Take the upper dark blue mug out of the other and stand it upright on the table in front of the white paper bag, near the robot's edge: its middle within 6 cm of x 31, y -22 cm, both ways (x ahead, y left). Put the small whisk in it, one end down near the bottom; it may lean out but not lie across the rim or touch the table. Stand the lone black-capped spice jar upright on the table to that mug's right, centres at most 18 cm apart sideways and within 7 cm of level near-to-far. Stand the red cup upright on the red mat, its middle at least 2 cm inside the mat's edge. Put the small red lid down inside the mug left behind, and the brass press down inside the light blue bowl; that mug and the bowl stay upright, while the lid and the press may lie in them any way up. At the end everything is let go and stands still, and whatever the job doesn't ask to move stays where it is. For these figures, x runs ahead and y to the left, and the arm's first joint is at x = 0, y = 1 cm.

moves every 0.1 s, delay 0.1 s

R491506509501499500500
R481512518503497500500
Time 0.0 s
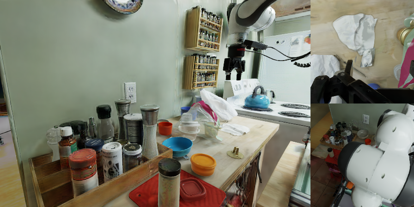C511 R596509442499600496415497447088e662413348

R472518527504496500460
R467521532504495500460
R465522535504495499460
R464522536504494499461
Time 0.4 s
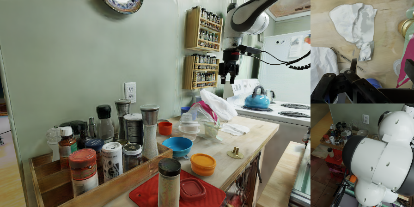C511 R590514447498600500416498445071e657412354

R464522537505494499471
R464522537505493499480
R464521537505493499490
R464521537505493499500
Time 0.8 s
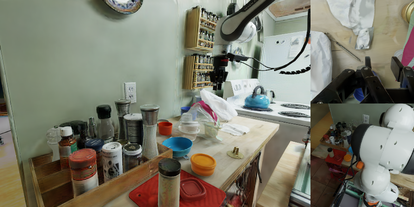C511 R580520456497600504419500442037e649411364

R464520537505493499500
R463520538505493499500
R463520538505493499500
R462520538505493500500
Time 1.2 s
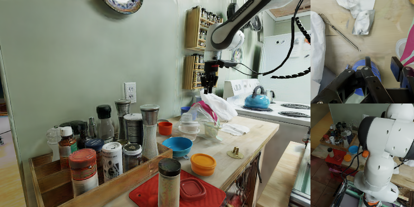C511 R572526463497600507421503438037e641412373

R462520537505494500500
R462521536506494500500
R462522536506494499500
R462523535506494499500
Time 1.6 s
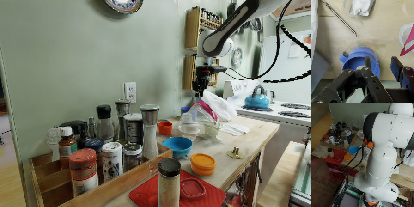C511 R561532473496599512425505434037e632415383

R463523533505495499500
R466521530504496500500
R471518526503497500500
R479512520503499500500
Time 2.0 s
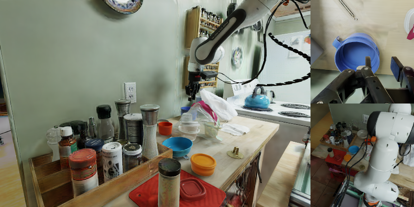C511 R552539481496599516428508431037e625420391

R482509517
R484507515
R485506514
R486505513
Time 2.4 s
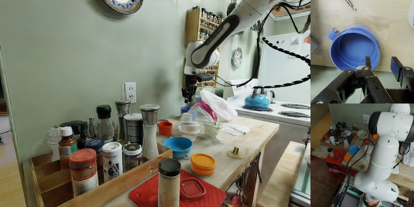C511 R548542484496599517429509430037e621423395

R488505512
R488505512
R489505511
R489505511
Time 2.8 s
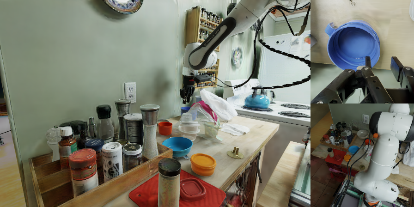C511 R546544486496598517429509430037e619424397

R491504509
R493502507
R494501506
R495500505
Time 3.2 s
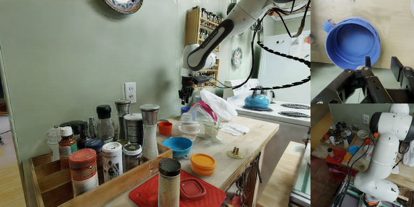C511 R545545487496599517429509430037e617426398

R496499505
R496499505
R496500504
R497500503
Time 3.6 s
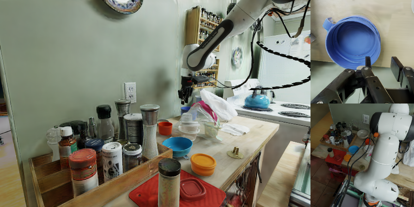C511 R544545488496598518429510430037e617426399

R499501502
hold
hold
hold
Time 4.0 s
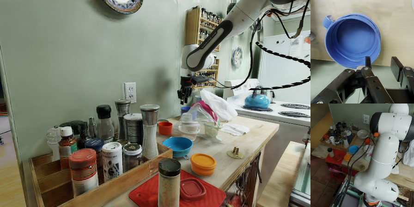C511 R543545488496598518429510431037e617427399

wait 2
R503511499
R505523498
R505534498
R505541497
R504536497
R504528498
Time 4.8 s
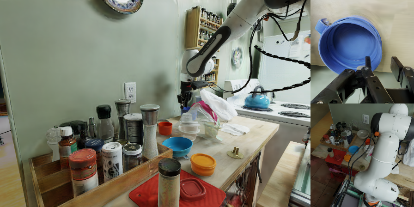C511 R543552489496598518429510430037e615429401

R503515498
R503506498
R503501498
R503499498
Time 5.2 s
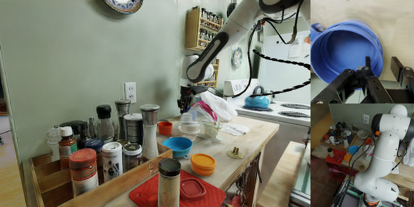C511 R544560488496598518429510430037e612432404

R503499498500500500464
R503499498500500500464
R503499498500500500466
R503499498500500500476
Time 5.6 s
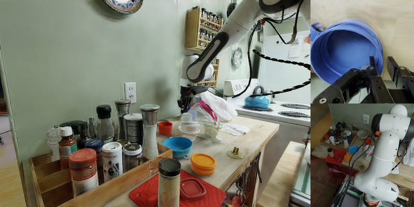C511 R544560489496598518429510430020e612432404

R503499498500500500486
R502499497500500500495
R502500497
R502499496
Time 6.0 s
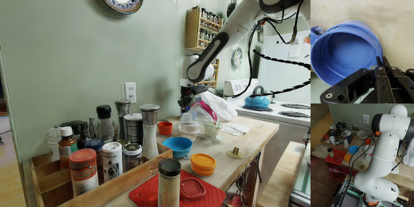C511 R544560489496598518429510431004e613432404

R502499497
R502499497
R501500498
hold
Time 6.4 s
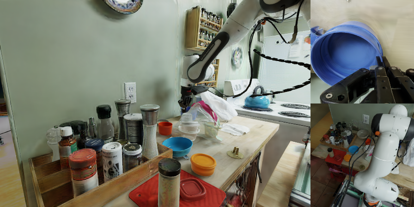C511 R544560488496598518429510431004e613431403

hold
R500495500
R500490500
R500483500
R500477500
R501474499
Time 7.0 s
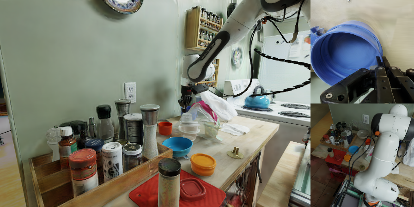C511 R544558488495598519429510431004e613431403

R502473498
R506473493
R509474488
R514474482
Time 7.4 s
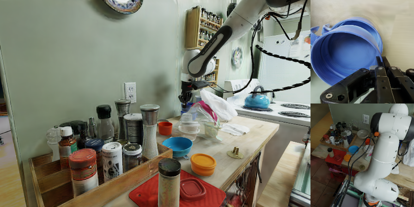C511 R545551488495598520428510431004e616428400

R518474478
R515480482
R510486487
R505491492
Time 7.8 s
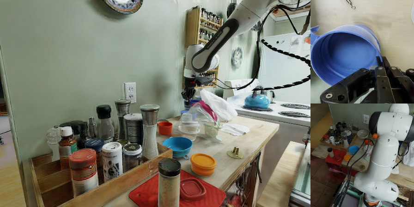C511 R548546484495598520428510431004e620424396

R502495496
R500497498
R498498499
R497499500
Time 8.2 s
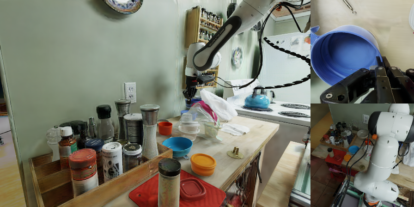C511 R550544482496598519428511431004e621422394

R497499500
R498499501
R498499502
R499499503
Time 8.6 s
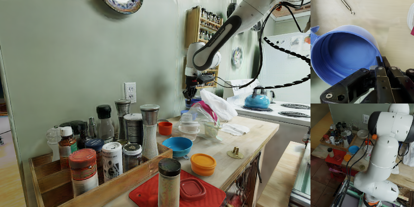C511 R550544482496598518429510431004e621422394

R499499503
R499500503
R500501502
R500501502
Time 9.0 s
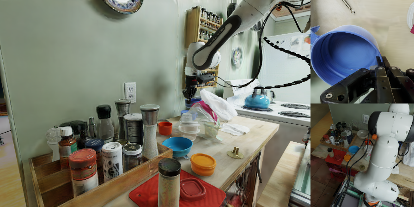C511 R549544482496598518429510430004e621422394

R500502501
R500502501
hold
hold
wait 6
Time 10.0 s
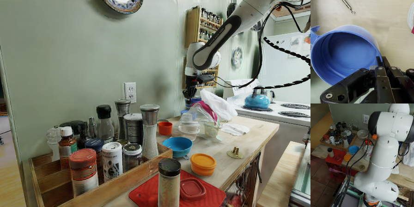C511 R549544482496598518429510431004e621422394

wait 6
R513497495
R526495489
R539493483
R548489476
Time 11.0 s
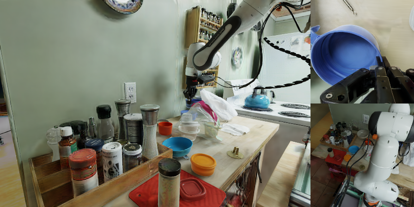C511 R552544482497598517429510431004e622422394

R551486471
R552484469
R552485466
R552486465
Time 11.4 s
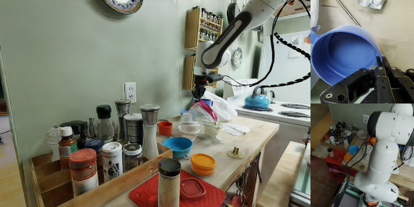C511 R564543478498599517429510430004e629418388

R551489464502501502497
R550491464502501503497
R549494464502501503497
R549497465502500503497
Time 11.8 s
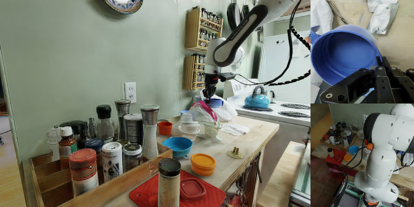C511 R577541470498599516428510431004e637414380

R550500468502500503497
R550503471502500503497
R550505474503500503497
R550507476503500502497
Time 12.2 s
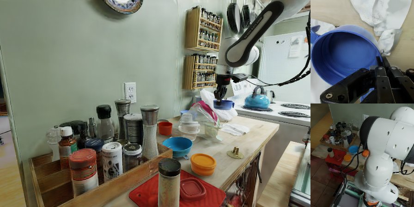C511 R591542463498599516428509432004e644411372

R549509478503500502497
R549510480503500502497
R549511482503500502497
R548512483503499502497
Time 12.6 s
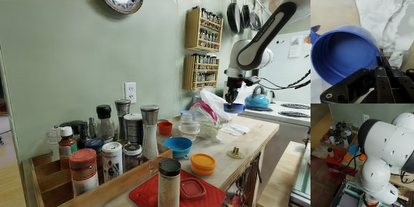C511 R605547459498599515427509433004e649411368

R547513483504499502497
R546514483504499502497
R545515483504499502497
R542516484503499502497
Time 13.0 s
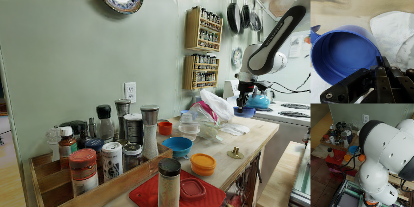C511 R619552456498599515426509433003e652411366

R529510487503499502497
R523512488503499502497
R518513490503499502497
R518515491503499502497
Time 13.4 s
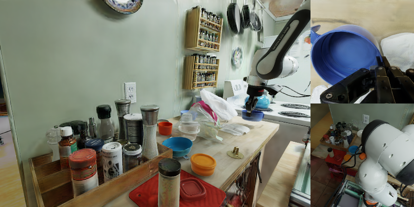C511 R629556454498599516426509433003e653411366

R515514492
R511514494
R506514495
R504513495
